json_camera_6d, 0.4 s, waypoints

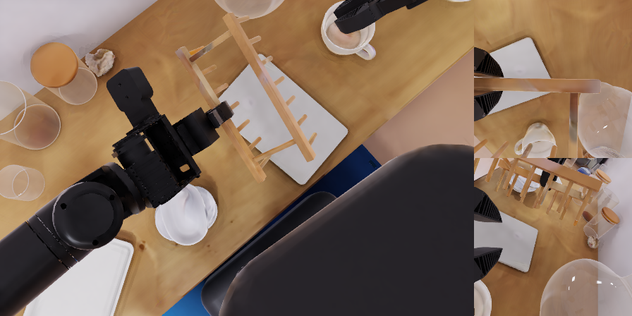R 183 -238 747, -77 36 52, 15 -69 71, 29. L -29 -79 752, 39 -40 83, 76 -38 -53, 14. Camera 887, 0 -15 -99
{"right": {"position": [0.183, -0.238, 0.747], "rotation": [-0.616, -0.622, -0.483, 0.147, -0.694, 0.705], "gripper": 0.029}, "left": {"position": [-0.029, -0.079, 0.752], "rotation": [-0.526, -0.837, -0.152, 0.756, -0.378, -0.534], "gripper": 0.014}}

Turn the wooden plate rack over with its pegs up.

{"right": {"position": [0.097, -0.155, 0.692], "rotation": [-0.397, -0.747, -0.533, -0.144, -0.522, 0.840], "gripper": 0.030}, "left": {"position": [-0.090, -0.081, 0.728], "rotation": [-0.476, -0.803, -0.357, 0.625, -0.024, -0.780], "gripper": 0.000}}
